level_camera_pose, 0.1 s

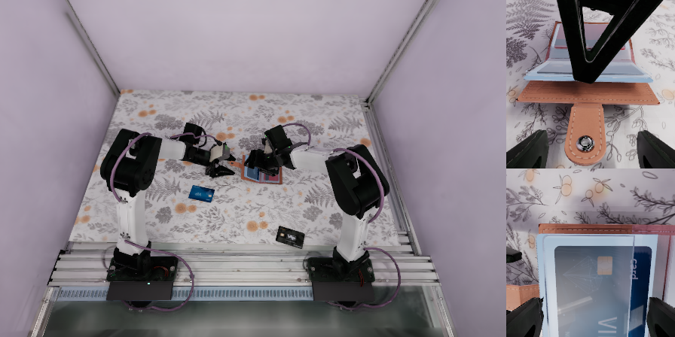R 38 816 471, -53 81 24, 84 55 -3, 66. L -45 812 470, 90 44 -3, -2 -2 -100, 58. Camera 850, 4 87 49, 100 -4 0
R510704368447581524584555497066 L489703367590544497498498400058

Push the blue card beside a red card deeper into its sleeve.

R509706367467591525594535498056 L489703368590544497498498400058
